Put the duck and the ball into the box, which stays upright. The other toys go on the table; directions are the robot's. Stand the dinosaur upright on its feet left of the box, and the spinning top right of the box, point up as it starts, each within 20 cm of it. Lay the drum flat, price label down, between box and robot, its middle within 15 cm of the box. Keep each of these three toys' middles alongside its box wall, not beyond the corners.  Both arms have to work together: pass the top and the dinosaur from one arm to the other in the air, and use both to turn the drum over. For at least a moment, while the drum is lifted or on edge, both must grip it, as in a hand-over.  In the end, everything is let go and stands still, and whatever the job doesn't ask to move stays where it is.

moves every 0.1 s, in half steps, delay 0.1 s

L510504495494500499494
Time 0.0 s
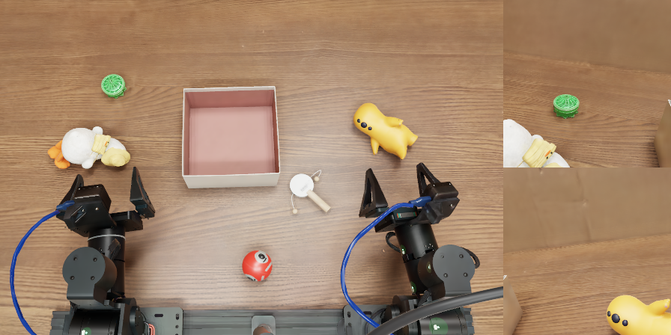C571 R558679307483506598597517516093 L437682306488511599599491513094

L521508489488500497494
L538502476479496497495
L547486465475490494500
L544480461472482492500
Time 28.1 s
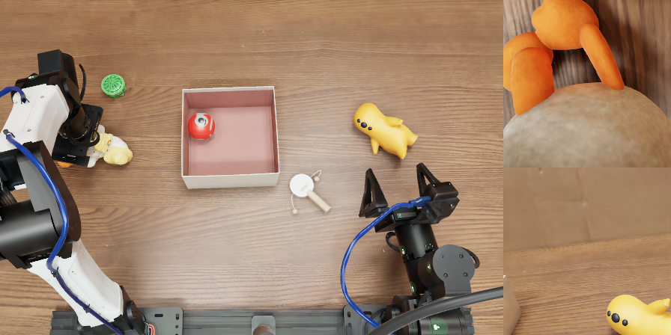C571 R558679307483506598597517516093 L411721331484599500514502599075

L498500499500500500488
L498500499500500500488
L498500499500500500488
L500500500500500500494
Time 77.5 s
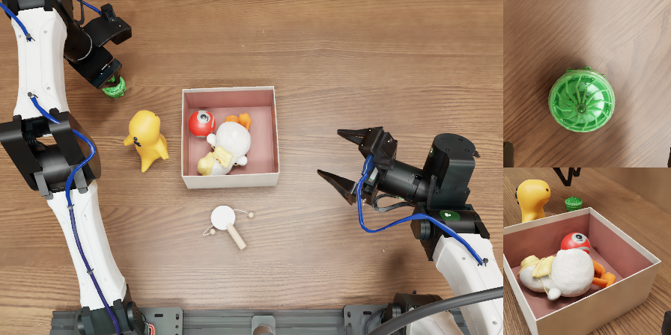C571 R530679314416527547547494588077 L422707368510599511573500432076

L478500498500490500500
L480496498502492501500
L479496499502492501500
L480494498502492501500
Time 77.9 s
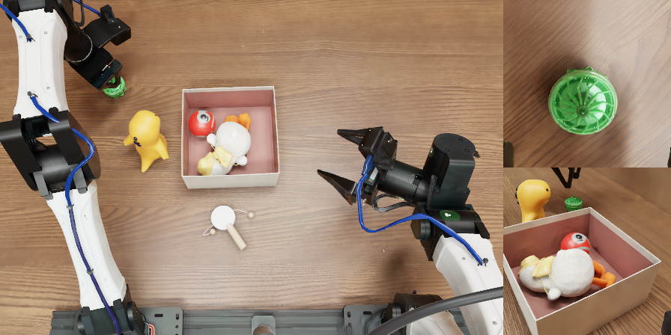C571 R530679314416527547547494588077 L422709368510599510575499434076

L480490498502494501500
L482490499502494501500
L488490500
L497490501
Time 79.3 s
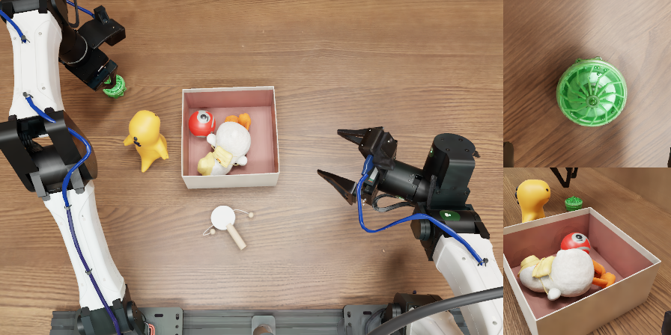C571 R530679314416527547547494588077 L419709367510599511577499436076

L500496500
hold
hold
hold
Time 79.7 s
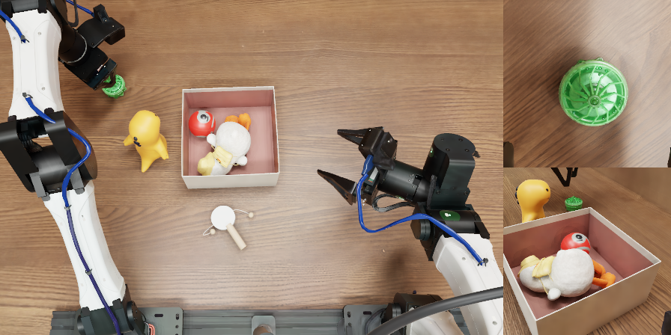C571 R530679314416527547547494588077 L419708368510599512577500436076

hold
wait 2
L503518499
L504536500
L506554501
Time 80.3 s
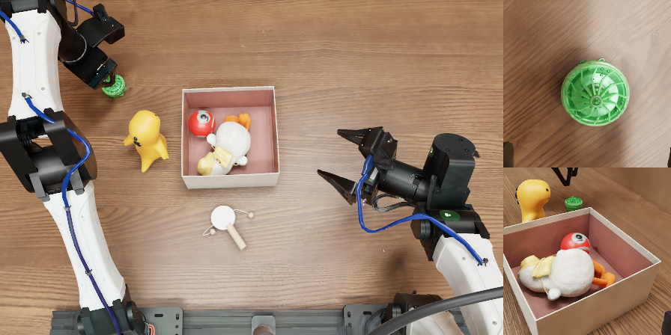C571 R530679314416527547547494588077 L419708368510599513577501436076

L508564498493500500500
L508560495493500500500
L511558497494500499500
L513558494492500498500
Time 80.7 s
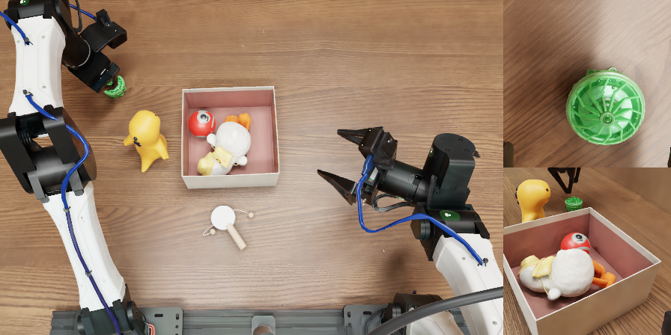C571 R530679314416527547547494588077 L418714369509599514577502437076

L512550496494502499500
L515550495494502499500
L515550495492502498500
L516546493492502498500
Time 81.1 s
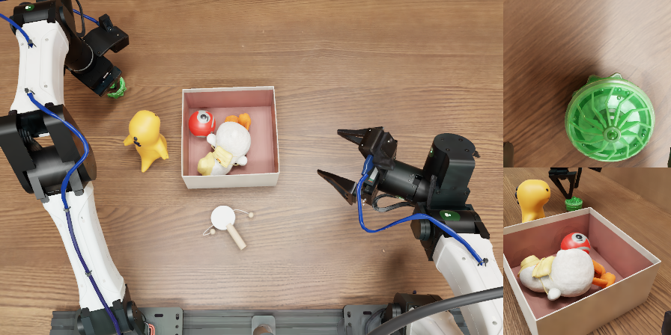C571 R530679314416527547547494588077 L418717370509599515577503437076

L515548495492502498500
L516552493492502498500
L514552492489502498500
L515548490489502498500
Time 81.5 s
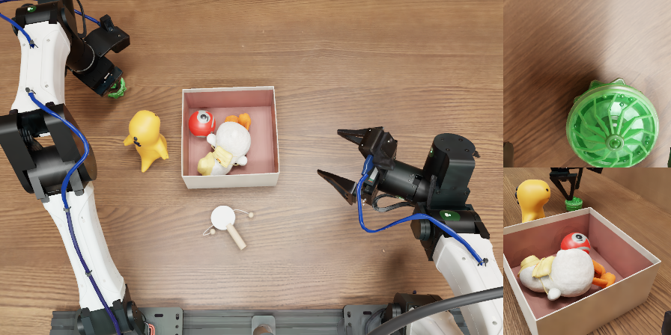C571 R530679314416527547547494588077 L419719370508598515577503437076

L515546490489500498500
L513546489489500498500
L513546489489500498494
L512546491490502497494
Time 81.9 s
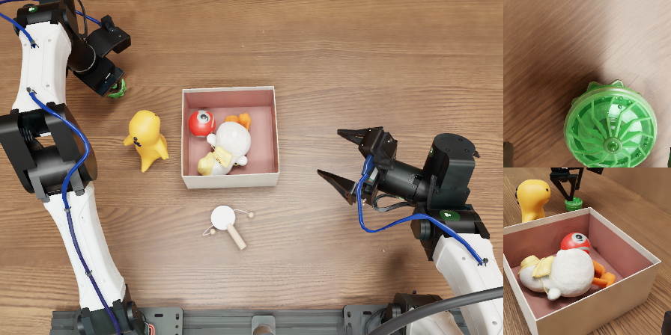C571 R530679314416527547547494588077 L419719370508598515577503437075

L511546490490502497488
L508540491492500498488
L504526493494500499488
L503508499498500499488
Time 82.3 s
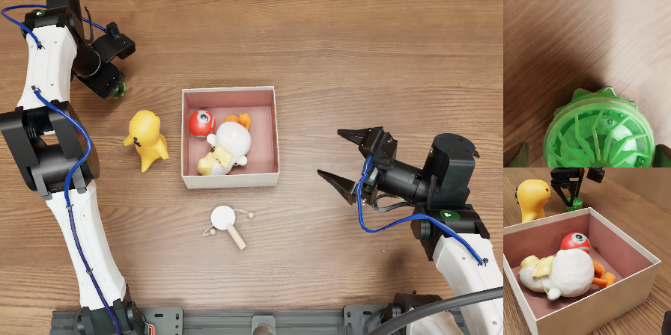C571 R530679314416527547547494588077 L420724369509599511577500436059

L501498503500500500488
L501494503503500499488
L501494503503500499488
L499494502502500501494
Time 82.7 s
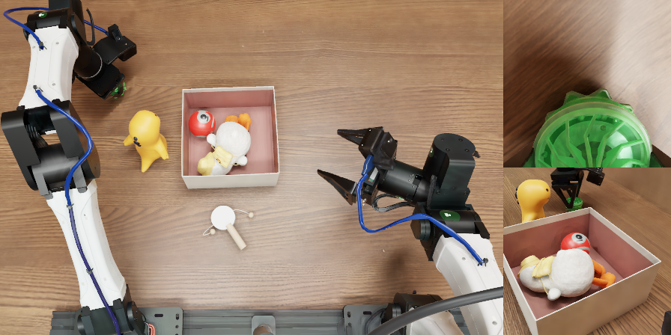C571 R530679314416527547547494588077 L420725369509599511577500436050

L500496500500500500494
L500496500500500500494
L499496502500500500504
L499496502
L499496502
L500494504
L500474504
L500456504
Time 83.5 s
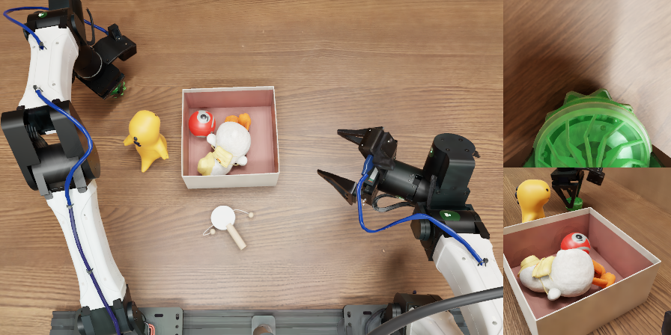C571 R530679314416527547547494588077 L420724369509599510577499436050

L508436502504498498500
L518426497503496495500
L527414493502494492500
L524422503507496492500
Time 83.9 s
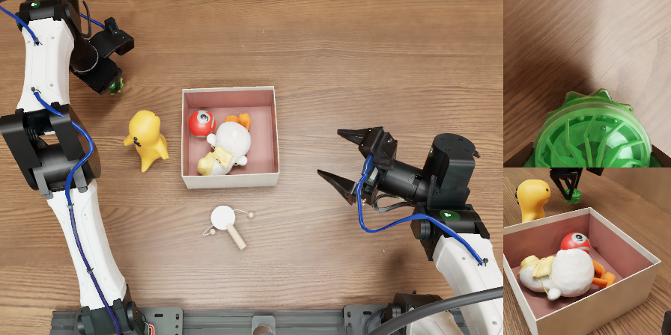C571 R530679314416527547547494588077 L421717367510599507578497437050

L537424501511494493500
L549424488508494491500
L563412473505492491500
L555416479508494491500
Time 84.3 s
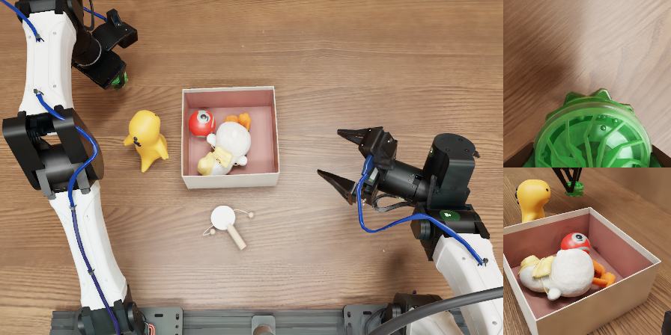C571 R530679314416527547547494588077 L426710366512599507579495439050

L559426472506494490500
L564440464502492489500
L572444457502492489500
L562448467503492490500
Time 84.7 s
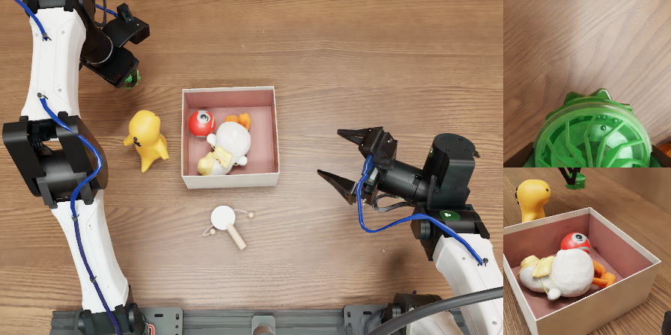C571 R530679314416527547547494588077 L436702361514599507580493441050

L565446469506492490500
L567450466504490489500
L577452458504490489500
L564458468504492489500
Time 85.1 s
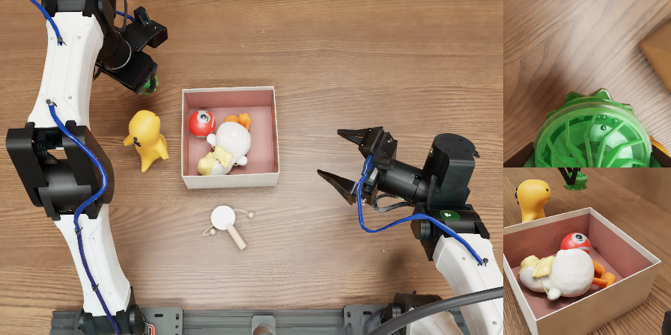C571 R530679314416527547547494588077 L446698356517598507582490443050

L563460465504492489500
L565464462503490490500
L576464455502490489500
L566464465503492490500
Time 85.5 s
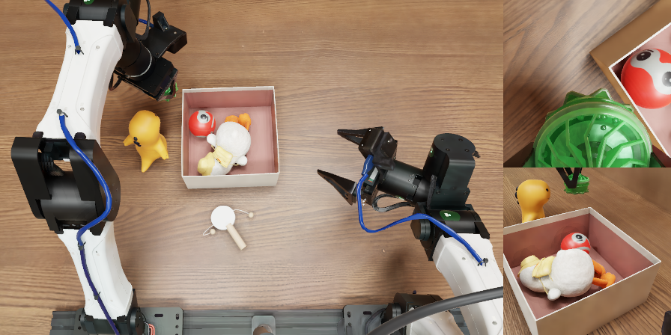C571 R530679314416527547547494588077 L457695351519598507583488446050

L564464464504492489500
L565468462503490488500
L575468454503490488500
L562470463503492488500
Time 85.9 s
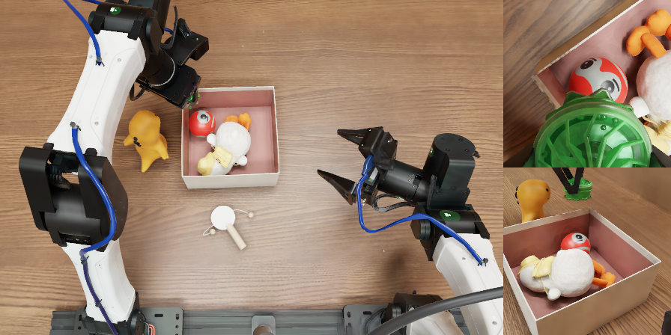C571 R530679314416527547547494588077 L470693345522597508584485448050

R492502505 L561468460502490489500
R484502507503500502500 L563470461502488489500
R478506510 L575470454500490488500
R481518505493504503500 L559472461502492489500
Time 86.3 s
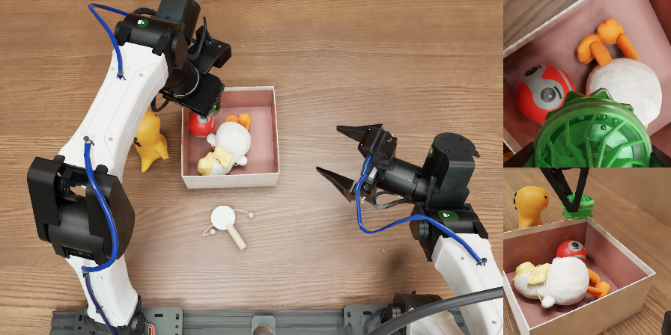C571 R529677314415524547546489588077 L479691340525597508585483450050

R471522513492506505500 L558472462502490489500
R461522518496508507500 L558472462502490489500
R459526522491508507500 L560472459500490488500
R467530520487512506500 L553474462500490488500
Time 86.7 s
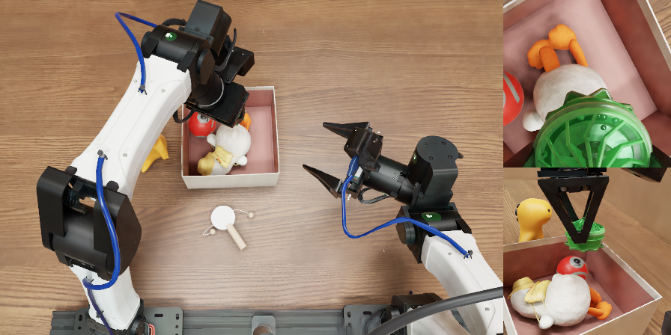C571 R523678316414519547545485588077 L490690335527596508586480452050

R480524518488512504500 L533476473501492491500
R486520515489510503500 L526478476501492491500
R489518514491510504500 L522478478502494492500
R490516513493508503500 L523478477502496492500
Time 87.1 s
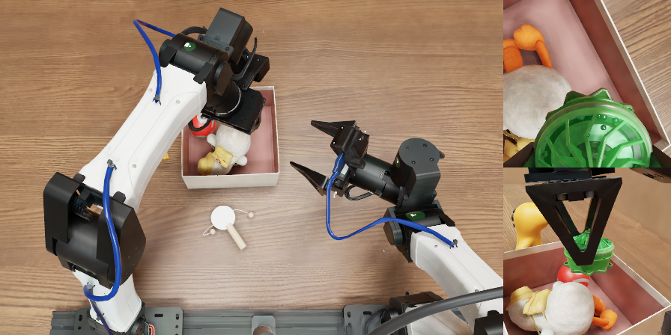C571 R519679318414517549547487587077 L496689332529595508587477455050

R491518511492508502500 L521478480502496492500
R492518509492506502500 L518478483503496495500
R492514509493506500500 L515480483503498495500
R493516508493506500500 L515480483503498495500
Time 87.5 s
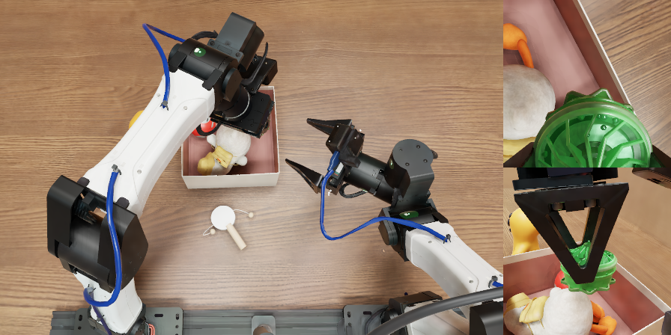C571 R517680319415516550548487587077 L500688330530595508587476457050

R493514508495506501500 L514478485504498493500
R495512509495506501500 L509478489504498493500
R497516505493506500500 L503480490505498496500
R500514504493504500500 L499480490505500496500
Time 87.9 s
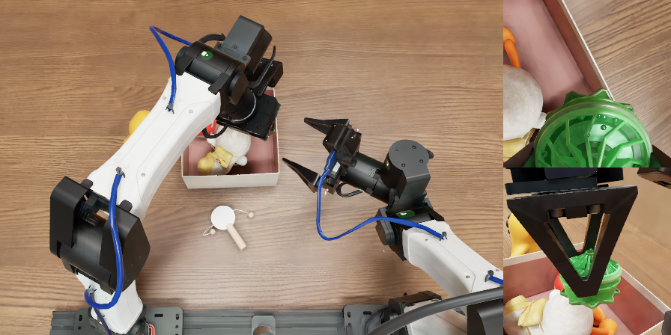C571 R516680319415515550549487587077 L502688329531595508587475458050

R500512504493504500500 L499480490505500496500
R500512504494504499500 L498480492505500496500
R500512504494504499500 L498482492505500496500
R500510504496504500500 L499484495
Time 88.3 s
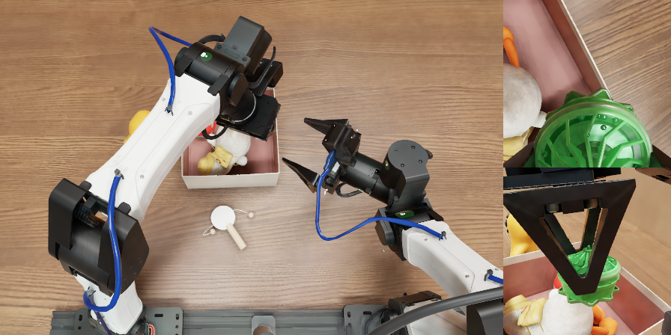C571 R516680319415516550549488586077 L502687329531595509587475458050

R501508503 L500492496
R500506500
hold
hold
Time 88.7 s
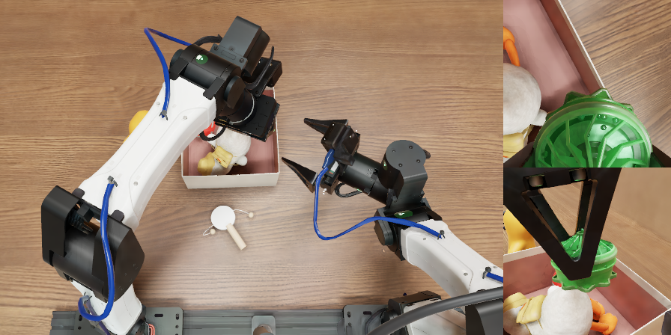C571 R516682320416517552550490586077 L502685328532594511587475457050

hold
hold
R483498509
R466498517
R455498529
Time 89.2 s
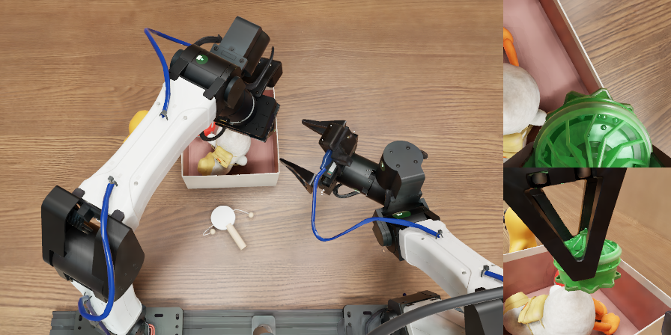C571 R514683319416518551550490586077 L502685328532594510587475457050

R455488540505502503500
R460476546507504504500
R465478542507504504500
R479476532507504504500
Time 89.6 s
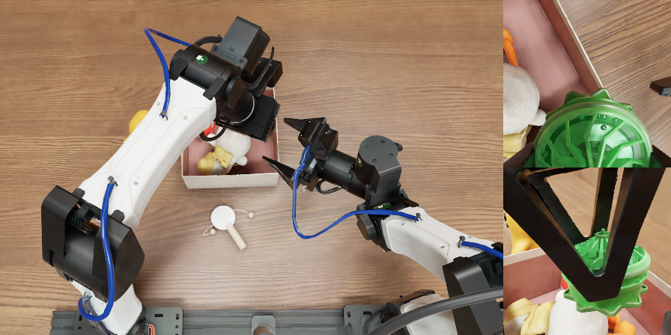C571 R506686323415519549549492587077 L502685328533594510587475457050

R481474531508502502500
R482474529508502502500
R478474529508502502500
R480476525508502502500
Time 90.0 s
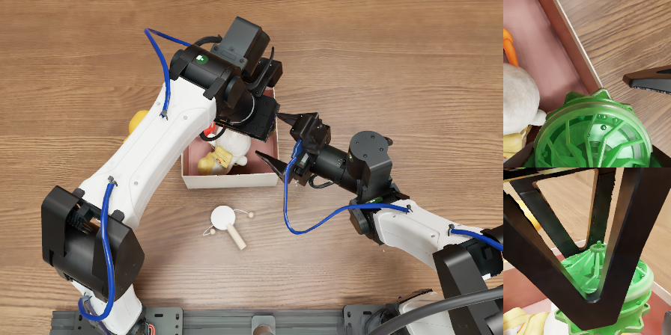C571 R504686325415519550549492587077 L502685328533594510587475457050

R483474525507502504500
R482474526507502504500
R482474526507500504500
R486474524508500502500
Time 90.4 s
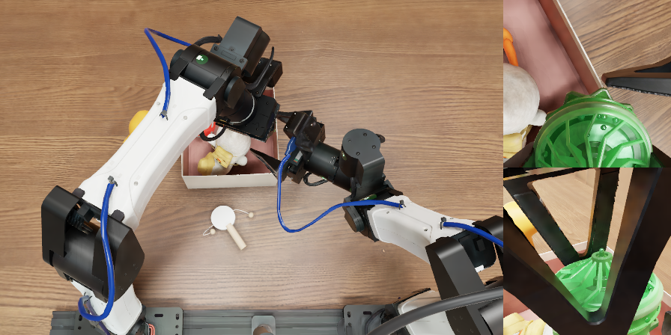C571 R502687326416519550549492587077 L502685328533594510587475457050

R490472520510500503500
R492472516510500503500
R492474516508500502500
R492474516508500502494
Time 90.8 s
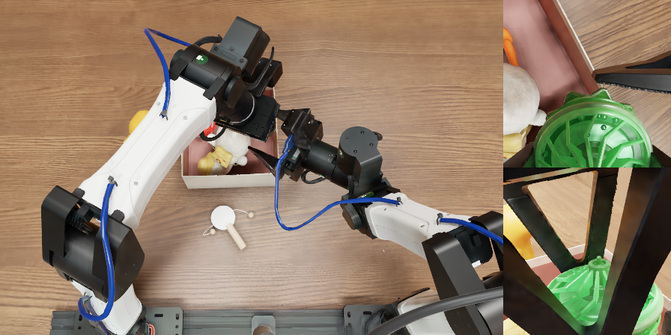C571 R501687327416519550550492586077 L502685328533594510587475457050

R492474516508500502494
R496482511506500501488
R497490505502500501488
R498496503502500501488
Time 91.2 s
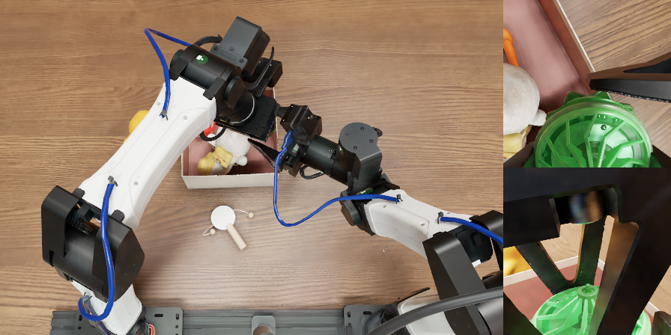C571 R500684328415517551550490586064 L502685328533594510587475457050

R499498502502500501488
R500500500500500500488
R499498497500498500488
R499498497500498500488
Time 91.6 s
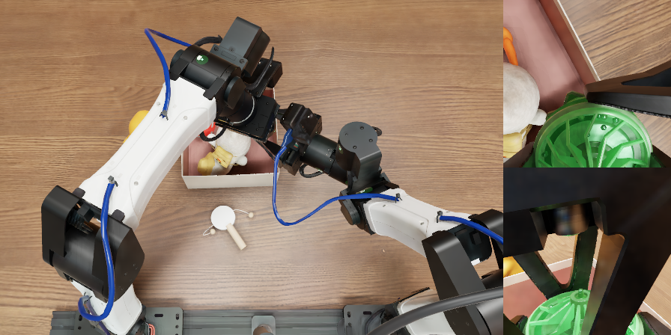C571 R501684329416516552551490586051 L502686328532594510587475457050

R499498497500498500494
R499498497500498500494
R498498496500498500494
R499498497500498500504
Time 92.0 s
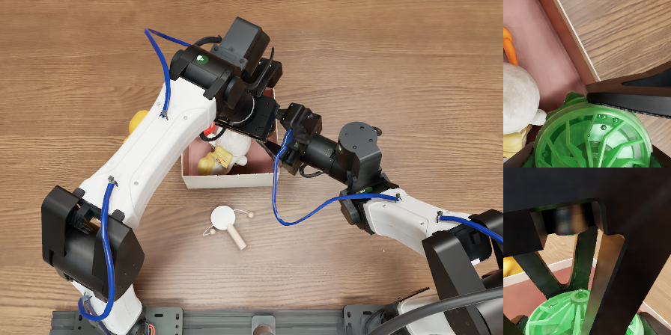C571 R501684329416516552551490586051 L502686328532594510587475457050

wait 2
R499498497 L500498500500500500515
L500498500500500500515
R498496499 L500498500500500500509
R501496503
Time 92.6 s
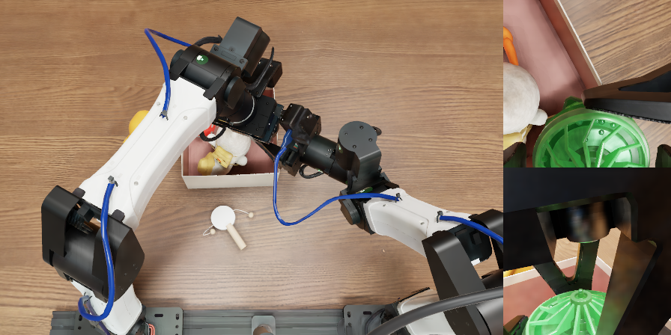C571 R500684328415517550549491587051 L502686328532594510587475458064

R502496504 L494480499
R501496503 L486462496
R513502506 L472436497
R524506510500502500500 L460420501505500496500
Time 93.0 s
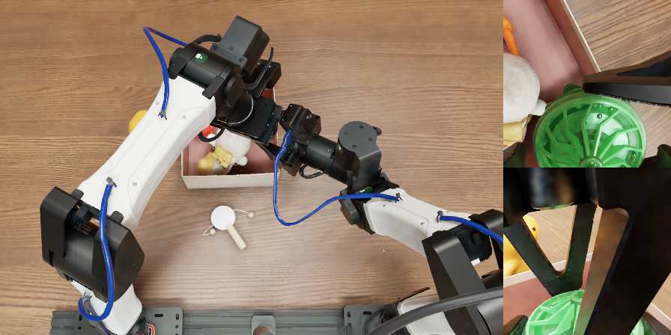C571 R500684328415517550549491587051 L501684326531595508587475458064

R533512511 L452410502508502495500
R553524516496502500500 L432430508509500496500
R567536517494500499500 L419456510509502496500
R577550516489498498500 L410476506507502497500
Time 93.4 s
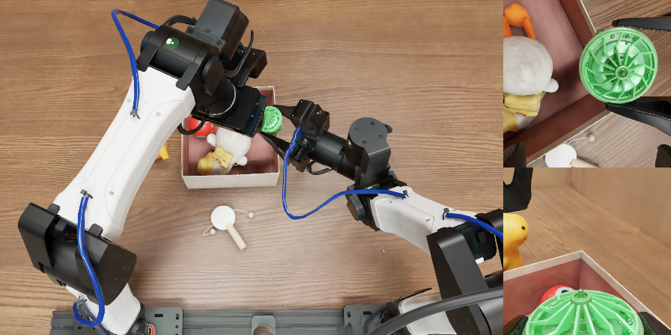C571 R507684332416516552551491585051 L492672326532594509588474459064

R554548504490496497500 L432490501503504499500
R545558499492494498500 L448500494500506500500
R548570498489494498500 L456506492500508500500
R559588503485496498500 L450508493
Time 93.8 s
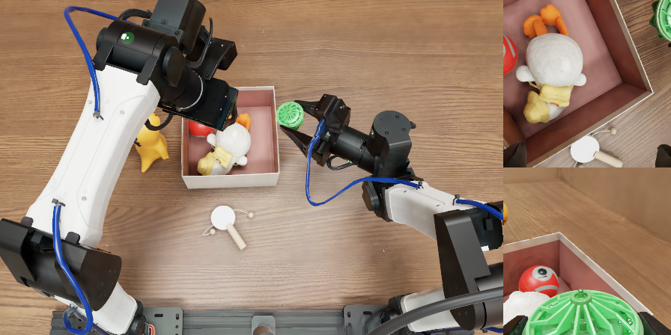C571 R515688335416517552551492586051 L484671327533594511587474459064

R544568496489496498500 L459504494
R530572493491494499500 L475502492
R524580491493494500500 L486502489
R527602493487498499500 L487502490
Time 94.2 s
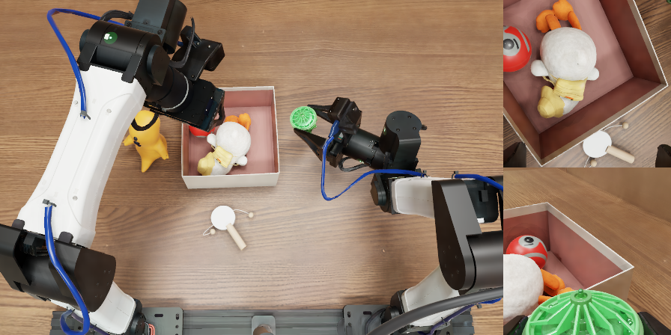C571 R522698337416519550551495586051 L479671327533594511587474457064

R522582490487498499500 L488500493
R516570489489498498500 L488500493
R511560490 L488500493
R510562492494498499500 L491500495
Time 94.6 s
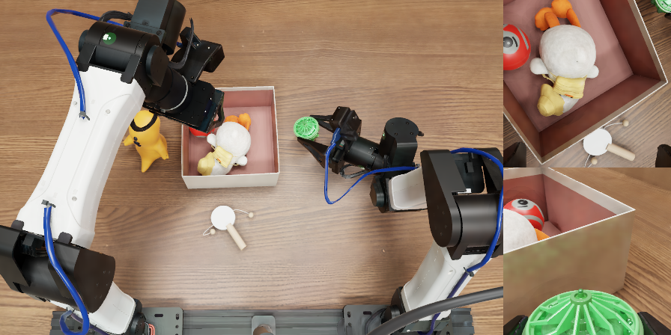C571 R525710337416522549550499587051 L479671326533594510586474457064

R510558492493500500500 L495500497
R509536496
R509534496
R508532495
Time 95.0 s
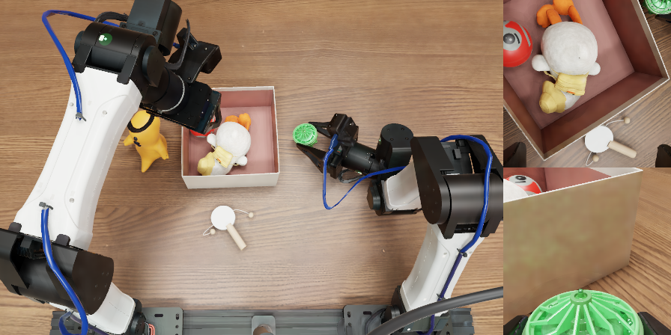C571 R525715336415522548550500587051 L478671326533594510586474456064

R508534495
R509534493493500500500
R509530493
R509530493
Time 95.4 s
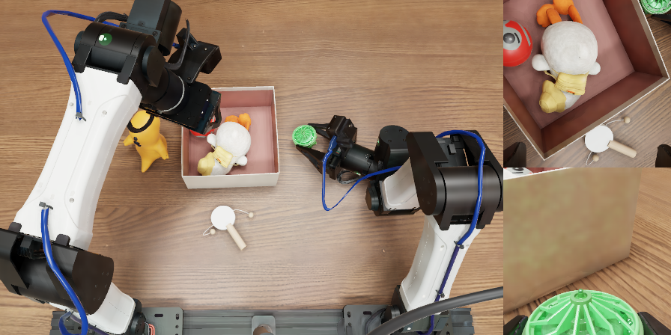C571 R525718337415523548550500587051 L478671326533594510586474456064

R507532492
R507528492
R507522492
R507516492
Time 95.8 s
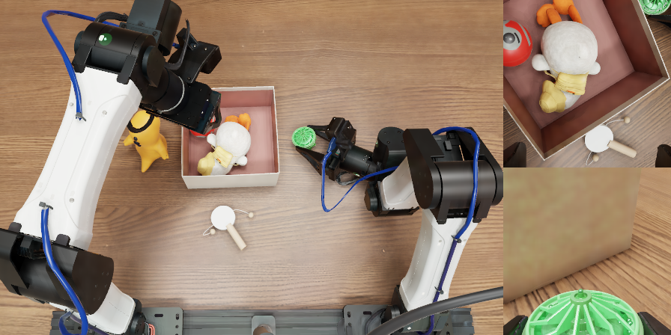C571 R525720337415523548550501587051 L478671326533594510586474456064

R507516492
R507516492
R507516492
R507514492
R504508493
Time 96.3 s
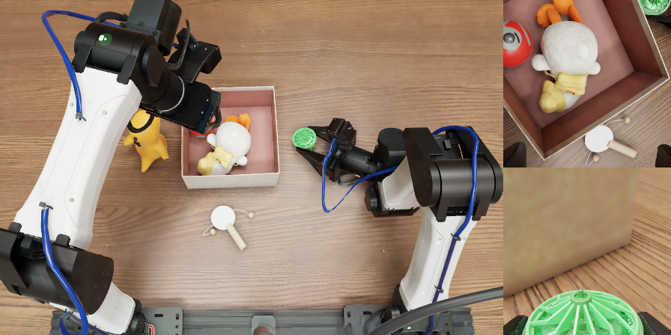C571 R526722336415523548550502587051 L478671326533594510586474456064

R503504495
R500504496
R500504496
R500504496
R500504496
R500504496
R500504496
R500504496
R500504496
R500504496
R499504497
R501504498
R501504498
R501504498
R501504498
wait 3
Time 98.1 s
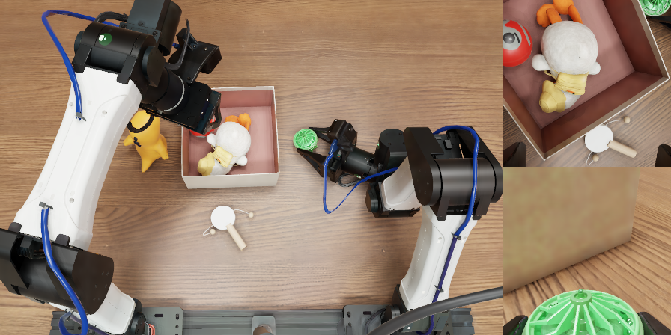C571 R526722336415523548549501587051 L478671326533594510586474457064

hold
R500502500498500499514
R501502498498500499514
R501498503501500498509
R501498505
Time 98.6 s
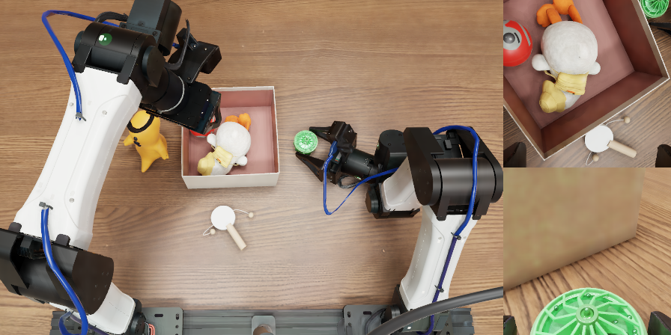C571 R526722335415523547549501587064 L478671326533594510586474457064

R506484501
R513470498
R534436495
R549408492506502501500
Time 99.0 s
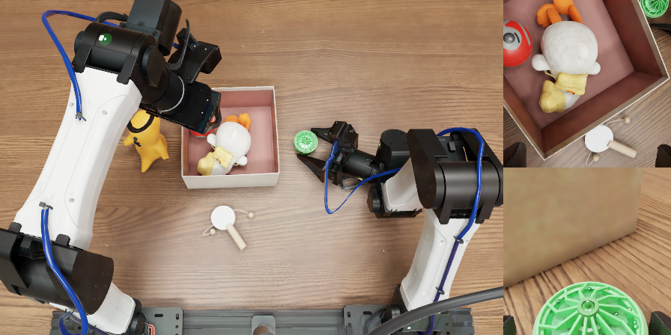C571 R527722334416526547550506587064 L478671326533594510586474457064

R561398507518498501500
R562406517523492500500
R560424520523490500500
R556422531531488500500
